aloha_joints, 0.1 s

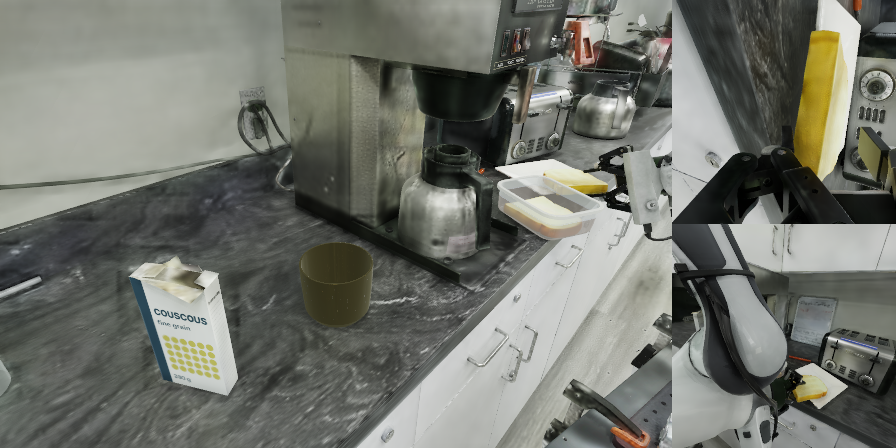R joints 7 16 -45 -149 141 128 -69, 467 -286 43, 88 -14 -46, 45 -5 89, 52. Camera 42 641 426, 75 -44 -49, -52 -85 -2
[0.120, 0.287, -0.792, -2.600, 2.466, 2.232, -1.198, 0.59]

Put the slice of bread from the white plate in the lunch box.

[0.128, 0.293, -0.788, -2.588, 2.456, 2.249, -1.167, 0.55]
